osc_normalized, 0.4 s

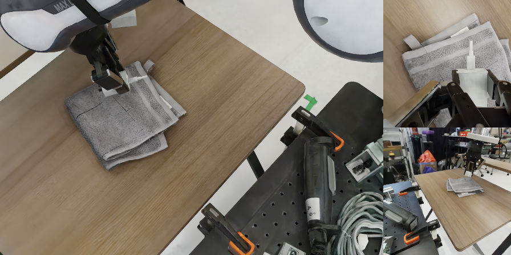R 627 96 93, -30 -17 -94, -81 56 16, 37. Camera 200 336 781, 34 -34 -88, -70 -71 0

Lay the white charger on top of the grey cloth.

[-0.003, -0.002, -0.005, -0.007, 0.004, 0.002, 1.00]
